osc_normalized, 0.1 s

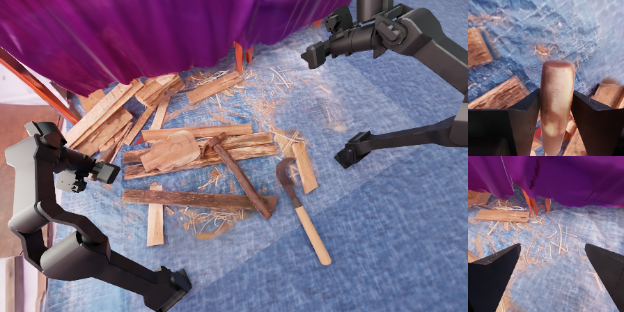R 350 -385 270, 76 -1 -65, 1 -100 2, 86. L 472 437 81, 17 8 -98, 77 61 19, 29. Camera 56 134 666, 30 -20 -93, -56 -83 0

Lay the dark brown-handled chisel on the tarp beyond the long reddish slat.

[0.000, 0.000, 0.000, 0.000, 0.000, 0.000, -1.00, 0.083, -0.296, -0.017, 0.030, -0.071, -0.209, 1.00]
